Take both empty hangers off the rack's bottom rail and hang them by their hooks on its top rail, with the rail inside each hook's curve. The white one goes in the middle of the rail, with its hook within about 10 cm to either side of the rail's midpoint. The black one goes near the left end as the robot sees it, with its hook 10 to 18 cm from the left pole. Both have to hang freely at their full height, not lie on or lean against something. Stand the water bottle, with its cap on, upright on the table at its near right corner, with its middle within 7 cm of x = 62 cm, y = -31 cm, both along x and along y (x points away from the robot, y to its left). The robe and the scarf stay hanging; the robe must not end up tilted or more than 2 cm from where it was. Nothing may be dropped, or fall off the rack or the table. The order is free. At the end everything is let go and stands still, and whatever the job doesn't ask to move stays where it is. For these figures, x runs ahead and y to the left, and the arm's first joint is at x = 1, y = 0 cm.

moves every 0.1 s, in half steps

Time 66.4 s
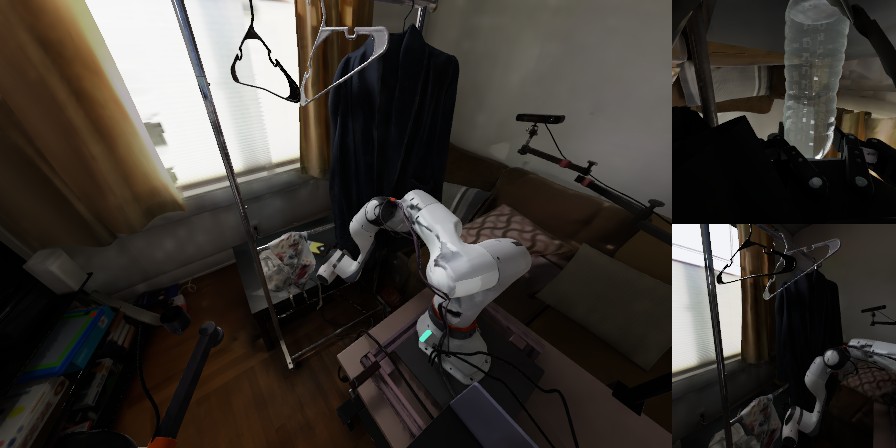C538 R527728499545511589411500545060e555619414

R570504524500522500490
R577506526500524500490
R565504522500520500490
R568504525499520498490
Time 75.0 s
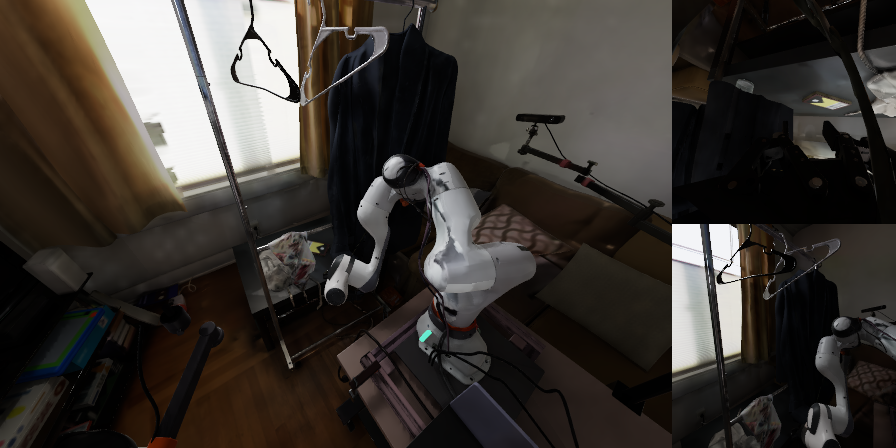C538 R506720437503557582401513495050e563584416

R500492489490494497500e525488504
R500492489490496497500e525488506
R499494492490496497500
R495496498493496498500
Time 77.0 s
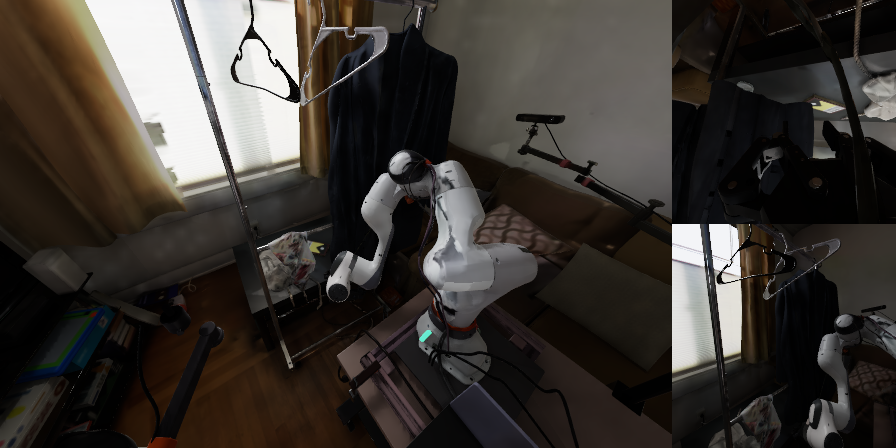C538 R507719436502561579401514492050e567582417

R499504498
R499504498
R499504498
hold
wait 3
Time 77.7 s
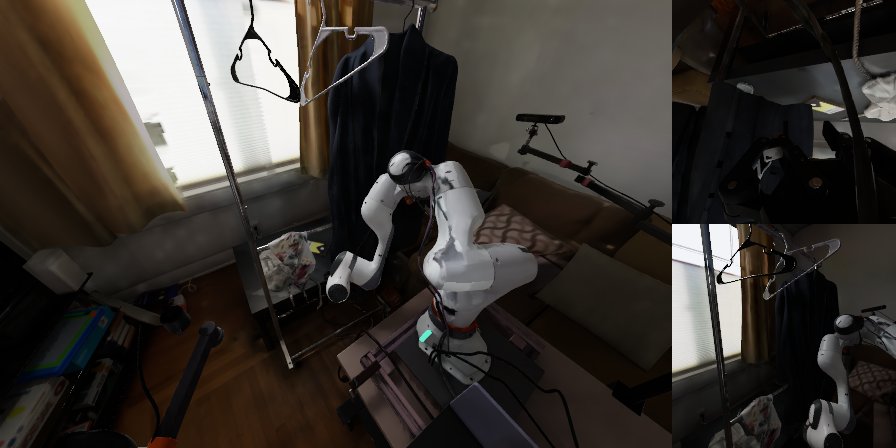C538 R506719435502561579401514492050e567582417

hold
hold
hold
hold
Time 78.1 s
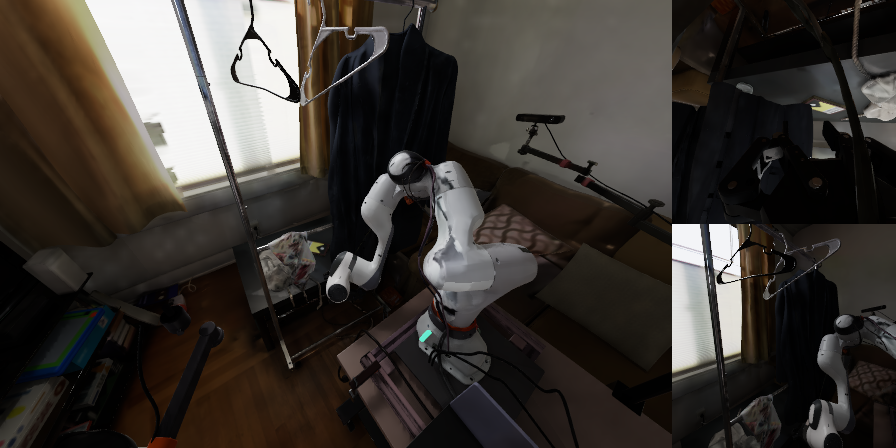C538 R506719435502561579401514492050e567582417

hold
hold
hold
hold
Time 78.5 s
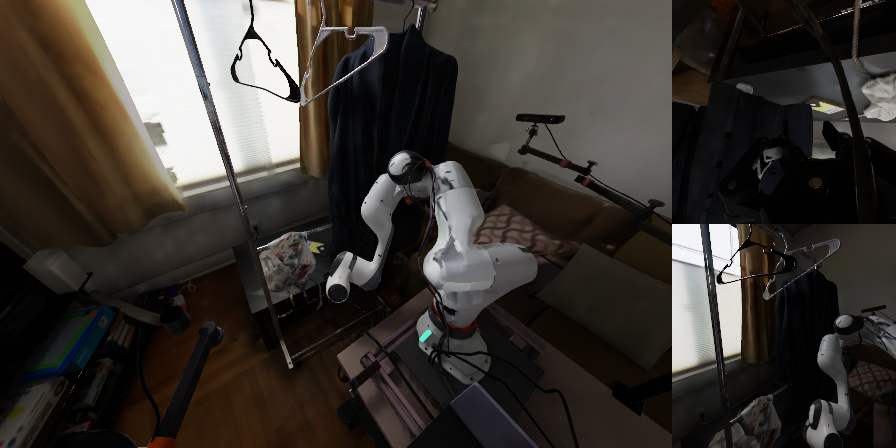C538 R506719435502561579401514492050e567582417

hold
hold
hold
hold
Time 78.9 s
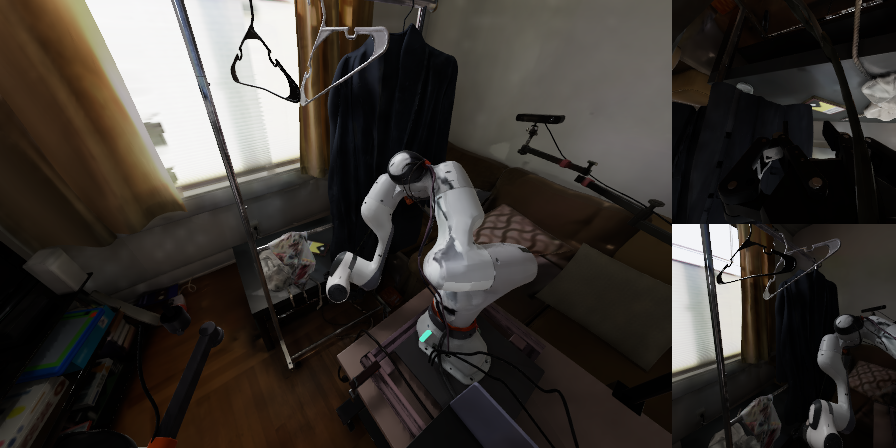C538 R506719435502561579401514492050e567582417

done
